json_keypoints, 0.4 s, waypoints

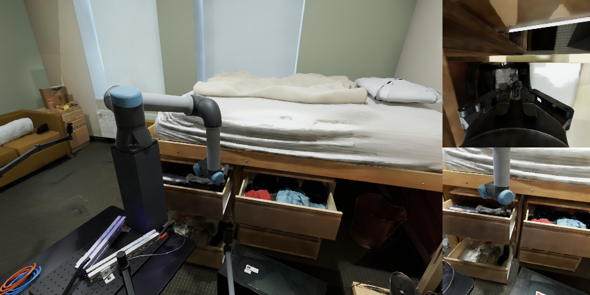R 596 -92 -518, 31 7 -95, -92 -21 -32, 12. Camera -632 -750 413, 80 42 -42, 46 -89 0
{"arm": {"points": [559.1, -99.7, -404.4, 611.0, -88.2, -513.2, 581.6, -95.0, -523.3]}}

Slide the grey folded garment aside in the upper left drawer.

{"arm": {"points": [555.9, -98.5, -408.4, 601.5, -87.9, -519.3, 582.9, -92.2, -525.5]}}
